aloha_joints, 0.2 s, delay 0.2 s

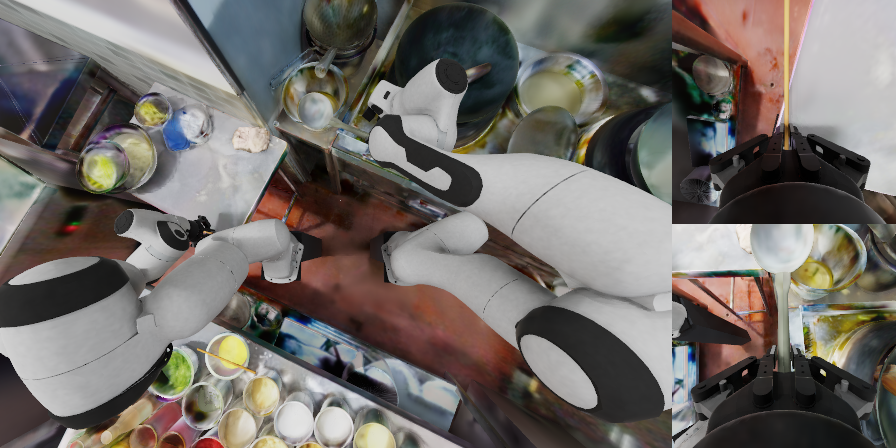R joints 31 -36 -14 -164 12 145 -96, 359 -102 212, 18 33 -92, 88 -48 0, 22. L joints 16 -24 78 -168 51 149 -80, 52 551 21, -1 -6 -100, 99 -17 0, 7. Camera -8 -32 864, 12 7 -99, 1 -100 -7
[0.276, -0.411, 1.366, -2.935, 0.894, 2.594, -1.402, 0.08, 0.534, -0.632, -0.242, -2.864, 0.207, 2.523, -1.684, 0.26]

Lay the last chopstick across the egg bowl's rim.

[0.409, -0.542, 1.221, -2.934, 0.870, 2.445, -1.383, 0.00, 0.534, -0.632, -0.242, -2.864, 0.208, 2.523, -1.684, 0.00]
